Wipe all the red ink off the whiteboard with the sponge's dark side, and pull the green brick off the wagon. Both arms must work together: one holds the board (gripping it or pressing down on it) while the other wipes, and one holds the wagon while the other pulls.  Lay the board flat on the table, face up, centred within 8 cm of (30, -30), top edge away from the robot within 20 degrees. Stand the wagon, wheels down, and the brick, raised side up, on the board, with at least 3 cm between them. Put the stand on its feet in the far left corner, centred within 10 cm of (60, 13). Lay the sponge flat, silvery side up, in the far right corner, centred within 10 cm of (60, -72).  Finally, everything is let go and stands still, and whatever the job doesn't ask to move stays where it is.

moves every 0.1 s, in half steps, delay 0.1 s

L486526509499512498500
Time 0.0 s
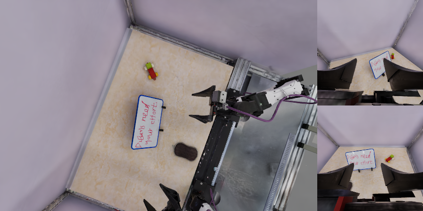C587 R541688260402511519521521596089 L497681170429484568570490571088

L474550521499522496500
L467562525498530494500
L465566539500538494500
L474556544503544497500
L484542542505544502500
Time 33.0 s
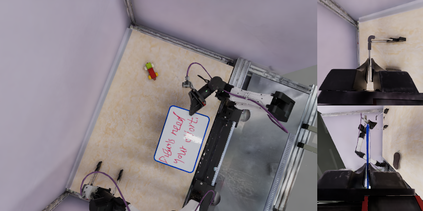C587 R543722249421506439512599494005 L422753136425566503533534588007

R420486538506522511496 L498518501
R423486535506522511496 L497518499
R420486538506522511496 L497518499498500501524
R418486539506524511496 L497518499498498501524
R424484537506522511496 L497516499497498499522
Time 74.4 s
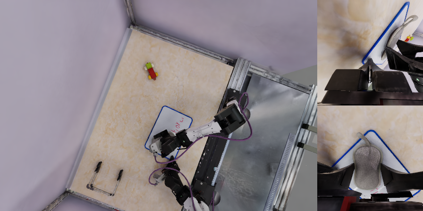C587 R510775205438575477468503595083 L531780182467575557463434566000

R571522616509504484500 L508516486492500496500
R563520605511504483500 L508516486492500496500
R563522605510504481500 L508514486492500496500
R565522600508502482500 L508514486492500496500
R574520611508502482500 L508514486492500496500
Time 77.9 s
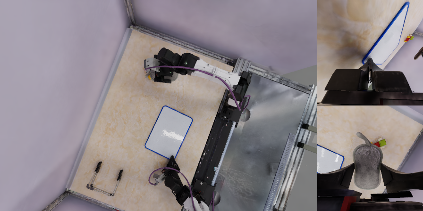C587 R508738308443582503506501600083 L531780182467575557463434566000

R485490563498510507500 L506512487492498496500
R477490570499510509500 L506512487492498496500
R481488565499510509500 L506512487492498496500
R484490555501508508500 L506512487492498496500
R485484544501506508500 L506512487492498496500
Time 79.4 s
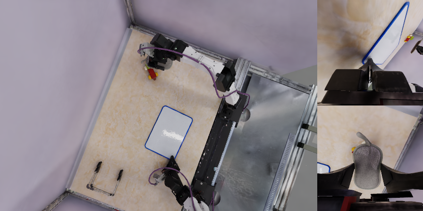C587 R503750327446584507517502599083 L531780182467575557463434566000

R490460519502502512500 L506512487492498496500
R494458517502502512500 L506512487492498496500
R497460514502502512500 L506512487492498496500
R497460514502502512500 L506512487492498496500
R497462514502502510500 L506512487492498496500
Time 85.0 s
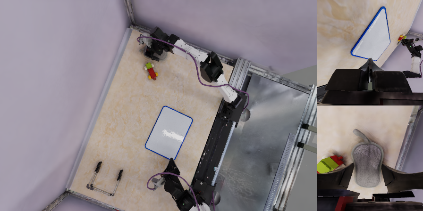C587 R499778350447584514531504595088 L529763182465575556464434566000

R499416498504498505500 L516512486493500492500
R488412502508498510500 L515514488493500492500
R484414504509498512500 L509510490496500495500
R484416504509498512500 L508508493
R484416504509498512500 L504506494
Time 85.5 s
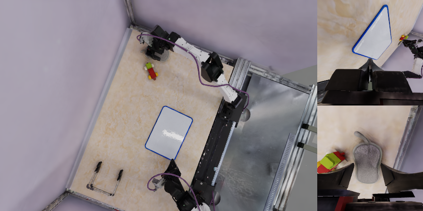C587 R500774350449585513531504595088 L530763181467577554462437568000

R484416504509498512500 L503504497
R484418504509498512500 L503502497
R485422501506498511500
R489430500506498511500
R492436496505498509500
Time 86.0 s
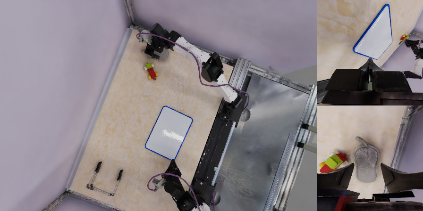C587 R499770351446583515531503595088 L531763181467578554462437568000

R496446495505498507500 L499504498
R496446495503498507500 L499504498
R495446493503498507500 L499504498
R496448495503498507500 L502504499
R494450496505498507500 L502504499
R494464496 L499504498
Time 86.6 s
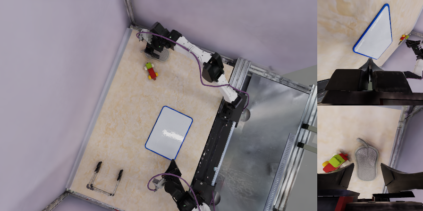C587 R498766351445582516531502595088 L531763181467578554462437568000

R496486495 L499504498
R496506495 L499504498
R498516494 L502504499
R499514496 L502504499
R499514498 L502504499
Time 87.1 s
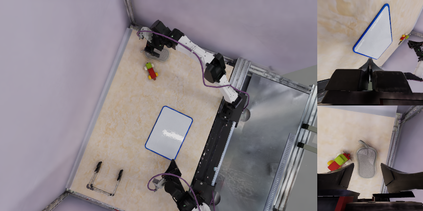C587 R498761352443580518531501595088 L531763181467578554462437568000

R499514498 L500504500
R499514498
R500512500
R500512500
R500512500
R500512500
R500512483498484505500 L505500513493502515500
R500510466497470510500 L514502525485506529500
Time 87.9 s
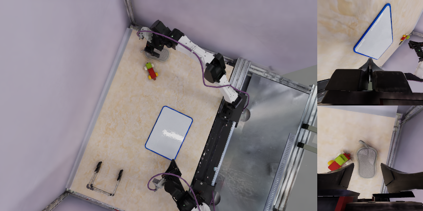C587 R498761351443580517531502595088 L531763181468578553462438568000

R498508449497456516500 L520502537479510542500
R492474445503448525500 L512500538478506551500
R480438452508444538500 L498500535476500556500
R475420456510444543500 L491500533477498558500
R477426455510442543500 L488496532477496560540
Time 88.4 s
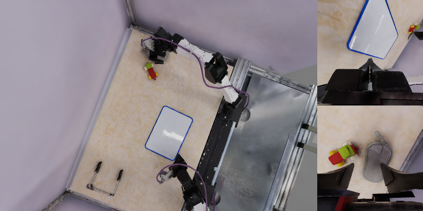C587 R500770340439579496507510599088 L539767188459576549485441579000

R484442452508442540500 L484484538481496563540
R489454448505442537500 L485474544483496564540
R493458447505442537500 L485466551483498564540
R495456463505458530500 L484462553486500565540
R499456479504472522500 L487462550484500566534
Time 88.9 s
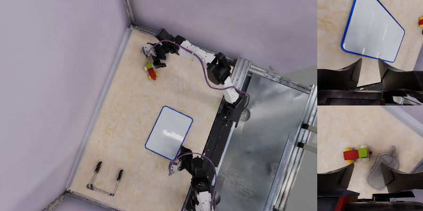C587 R498767331430567475475509596088 L543772193440569541508454588066

R499456492504486518500 L490466548484502566511
R501456497505492513500 L493464550482504566506
R503458501504494509500 L495464549482504566500
R503458503504496509500 L497462548482506566500
R503462503503498507500 L500462545483504564500
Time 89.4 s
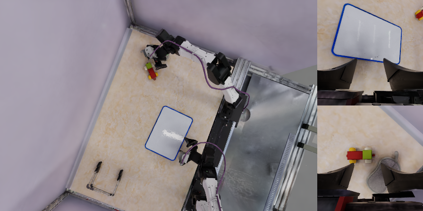C587 R497766329429564470466507594088 L544774201424552539527471592088

R503472501 L498462539483504558500
R501488497 L498460535487502552500
R502506495 L492460524491500540500
R502516495 L495462521494498534500
R502516495 L496464518495498532500
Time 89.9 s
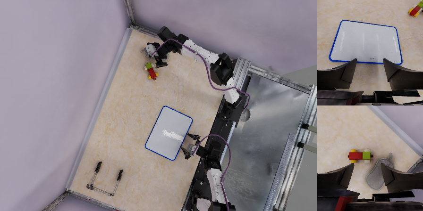C587 R497760330426561471465503594088 L545773206416536540538488592088

R501516497 L500468523492500531500
R501514497 L502470523490500531500
R501514497 L502470523490500531500
R499514498 L501468521493498528500
R499514498 L500470513496498523500
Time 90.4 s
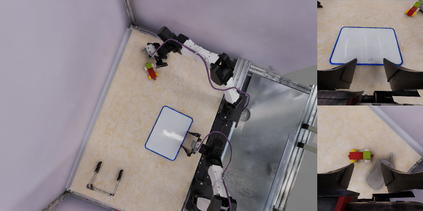C587 R497760330427561470465504594088 L545773209413528541542497591088

R499514498 L497470510500496517500
R500512500 L496470508501496515500
R500512500 L498474505500496513500
R501512502 L497476503498496511500
R501508502 L496480501499496509500
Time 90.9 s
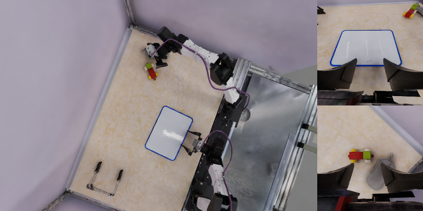C587 R497761329427561470465504594088 L545771210412524541542499591088

L498486501498496507500
L497494497498498505500
L498500494
L499504496
L500506496
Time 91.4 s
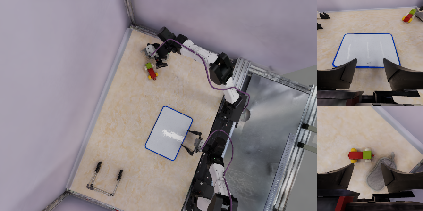C587 R497762329427562470465505594088 L544769211410520540540501591088

L501506497
L501506497
L501506497
L501504497
L501504497
L499504498
L499504498
R483510496503498503472 L499504498
R471522492504498505472 L499504498
R465528492505498507479
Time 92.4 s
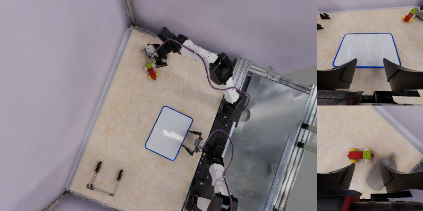C587 R497762330427562470466505594072 L544769211410520540541501591088

R463536486
R467536480501498502500
R470530483
R474526486
R477518489
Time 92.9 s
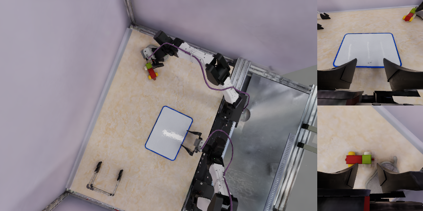C587 R493767327427562470465504594061 L544769210410520539541502591088

R478514491
R479512491503498503500
R481516488501496502500
R484518487
R486514490
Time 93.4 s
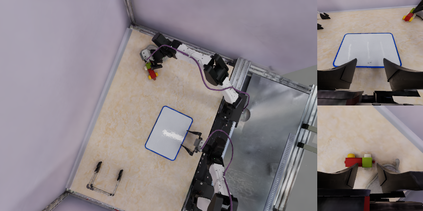C587 R491769326427562470465505594061 L544769210410520540541502591088

R488510492
R488510492
R488510492
R488510492
R489510493
R494510496
R499510496
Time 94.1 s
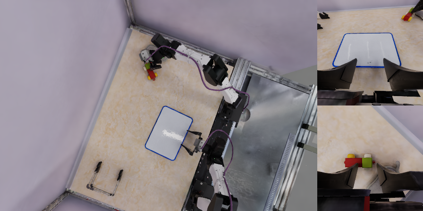C587 R489769325427561470464504593061 L544769211411520540541501591088

R502510499
R504510499
R504510499
R504510499
R504510499
R504510499
R504510499
R504510500
R504508500
R499508496
R491508493
R491508493
R493508494
R500508496500502496460
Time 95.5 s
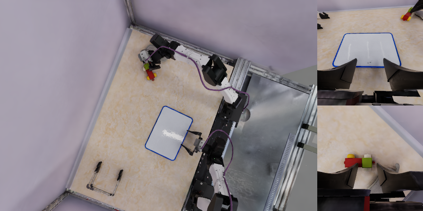C587 R488769325426560469463503593061 L544769211411520540541501591088

R503510497500502494460
R504508499500502496460
R510510503500504494470
R509508501498502494470
R509508501498502494470
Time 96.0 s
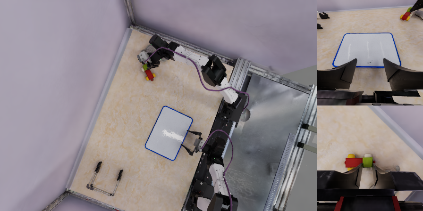C587 R487769324426559468463503593031 L544769211411520540541501591088

R509480501498502494490 L500508500
R509454501498502494490 L500518500
R515446473499496496490 L500524500
R525442446499490498490 L500526500
R524442438499488503490 L501518502
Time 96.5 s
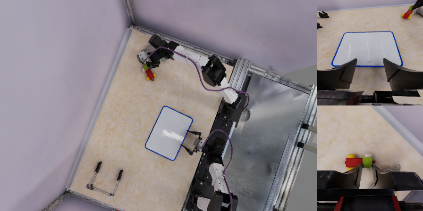C587 R488769324428562469464504593031 L544772210411521540541502591088

R526440416500482504490 L501514502
R521440407499480509490 L501514502
R522440400500478513490 L501516502
R514438422499482515490 L501512502
R510436424500480517490 L501512504
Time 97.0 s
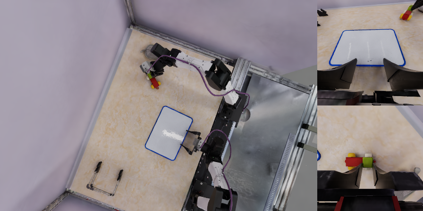C587 R495769308435566462456508589031 L544775210411521540541502591088

R506436425501480519490 L501512502
R512436412501478519490 L501516502
R507434423498480518490 L501514502
R506434419499480520490 L501506502
R505432421499480520490
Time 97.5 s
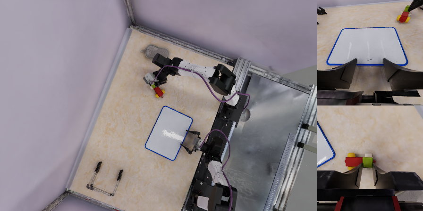C587 R500769294440567456447508584031 L544778210411521540541502591088

R514432412497480520490
R504432426497482520490
R504432424498482522490
R502430425498482524490
R508430412498480524490
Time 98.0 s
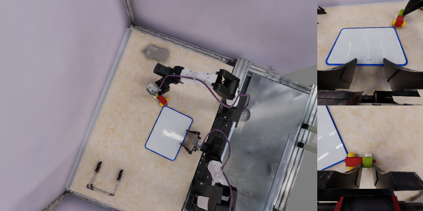C587 R505769280445567450439510579031 L544778210411520540541502591088

R500430425496482523490
R499430423496482523490
R498428426496482525490
R506428412495480526490
R501430423494482524490
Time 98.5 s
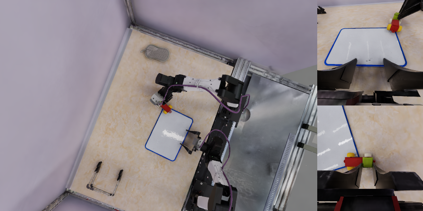C587 R509769267451567444431509572031 L544778210411520540541501591088

R500432421493484522490
R501434423493484522490
R507436410492482520490
R505436421490484519490
R506436419490484519490
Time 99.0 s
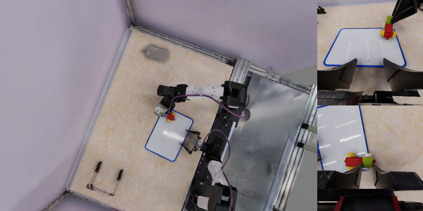C587 R514768252457567439423507563031 L544778210411520540541501591088

R503432422489486521490
R507432410489484521490
R502432420489486521490
R498432422489486521490
R496434431489490521490
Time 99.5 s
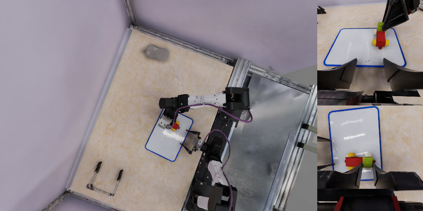C587 R519768237464567435416508554031 L544778210411520540541501591088

R496434431488490519490
R496434433486490520490
R492434445486492520490
R486442463486494520490
R484450474486496520490
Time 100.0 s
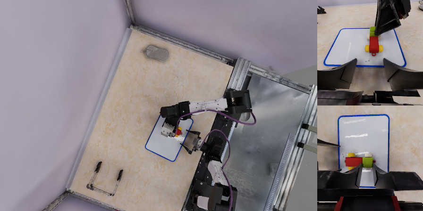C587 R522768228468567433413508549031 L544778210411520540541501591088

R482456479485498518490
R482462481487498518490
R482466481487498518490
R485472482489498517490
R486476484489496515490
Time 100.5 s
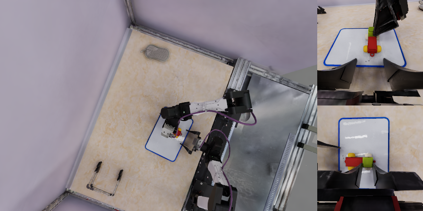C587 R521768226467565432413507549031 L544778210411520540541501591088

R488476485490498514490
R489476487492498512490
R489476489493498511490
R491478488493498509490
R492478490493498509490
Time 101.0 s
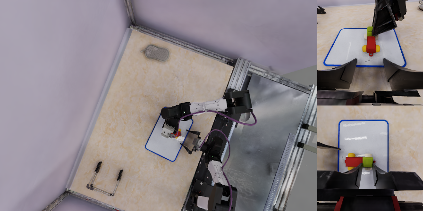C587 R521768226466564431413506548031 L544778210411520540541501591088

R492478490493498509490
R492478490493498509490
R493478492495498508490
R495478493496498506490
R495480493496498506490
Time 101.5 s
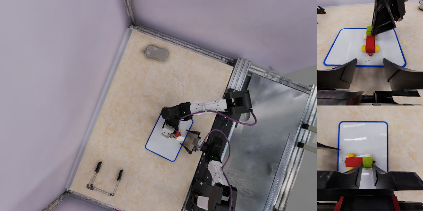C587 R520768225465562430412504548031 L544778210411520540541501591088

R496480495496498506490
R496480495498498505490
R496480495
R496482495
R495484498
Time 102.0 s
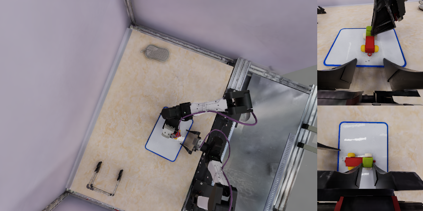C587 R520768225465562430412504548031 L544778210411520540541501591088

R496486500
R496490500
R496492500
R496494500
R496494500
